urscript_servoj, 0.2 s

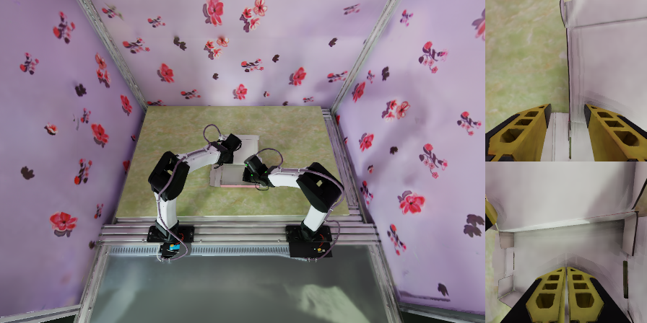R joints 44 99 46 -3 4 49, 288 -37 15, 44 35 -83, 0 -92 -39, 0. L joints -38 110 75 -33 -24 -30, 379 91 54, 51 12 -85, -2 -99 -15, 47. Camera -165 -5 951, 50 -1 -87, 0 -100 1
servoj([0.7704, 1.7203, 0.8031, -0.0561, 0.0621, 0.8632]) # right
rq_move(255) # right
servoj([-0.6673, 1.9283, 1.3117, -0.5840, -0.4169, -0.5244]) # left
rq_move(127) # left

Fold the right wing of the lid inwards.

servoj([0.7691, 1.7287, 0.7946, -0.0697, 0.0515, 0.8582]) # right
servoj([-0.6674, 1.9309, 1.3097, -0.5442, -0.4095, -0.5716]) # left
rq_move(104) # left
